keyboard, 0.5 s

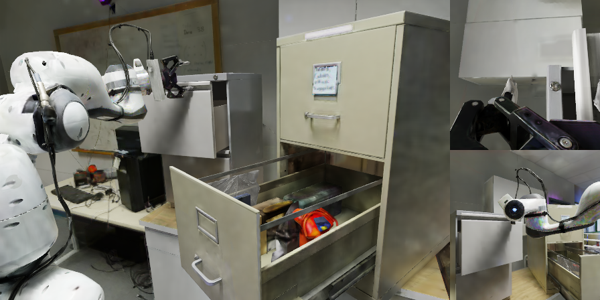R -129 -36 1088, 86 -11 49, 6 99 13, 80. Camera 642, -1 24 97, 100 5 0

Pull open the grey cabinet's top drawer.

> a18 f1 s38
